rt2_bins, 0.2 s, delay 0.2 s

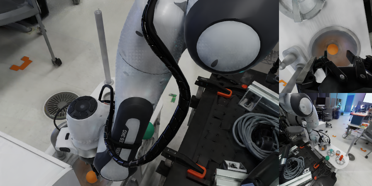R 578 178 22, 6 2 -100, -93 35 -5, 60. Camera 275 418 820, 31 -58 -76, -88 -48 0

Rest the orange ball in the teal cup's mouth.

0 128 128 122 128 128 128 81
